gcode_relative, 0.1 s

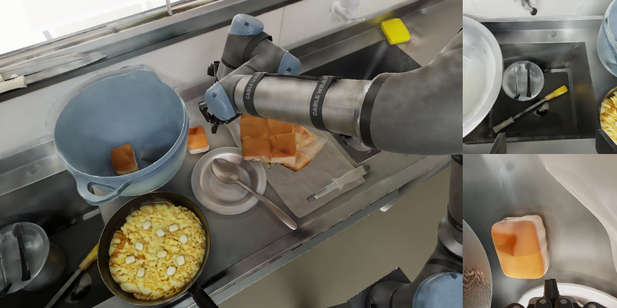R 634 -195 86, -11 38 -92, -35 -88 -32, 2. L 379 407 432, 47 -1 -88, -1 -100 1, 88. Camera 152 5 798, 46 -24 -86, -47 -88 0

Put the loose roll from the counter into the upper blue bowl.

T1 G91 G1 X-3.3 Y3.5 Z-0.7 A1.9 B-1.2 C-1.6 S0.1
